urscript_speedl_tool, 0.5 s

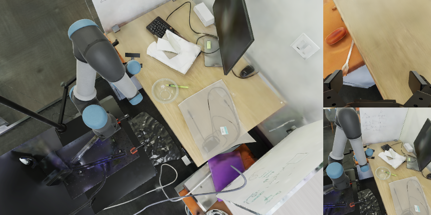R -211 1252 714, -21 82 53, 98 20 8, 85. Camera 1309, 0 95 31, 100 0 0

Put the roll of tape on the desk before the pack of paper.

speedl(in_tool([-0.002, -0.135, 0.033, 0.13, 0.18, -0.52]), a=5)
rq_move(0)
